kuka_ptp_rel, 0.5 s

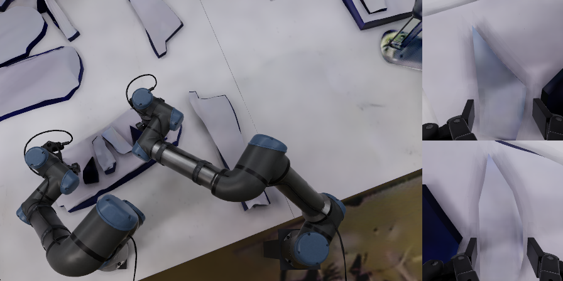R joints -32 -138 -62 -70 90 24, 524 209 63, 0 0 -100, 55 -83 0, 56. L joints -39 -82 -140 -49 90 37, 311 560 68, 0 0 -100, 23 -97 0, 64. Camera -3 -26 1657, 27 0 -96, -1 -100 0

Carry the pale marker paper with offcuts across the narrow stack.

R: PTP_REL {A1 -0.83, A2 0.81, A3 0.49, A4 -1.29, A5 0.00, A6 -0.84}
R: GRIP(56.0)
L: PTP_REL {A1 1.55, A2 1.56, A3 1.16, A4 -2.81, A5 -0.01, A6 0.11}
L: GRIP(63.7)
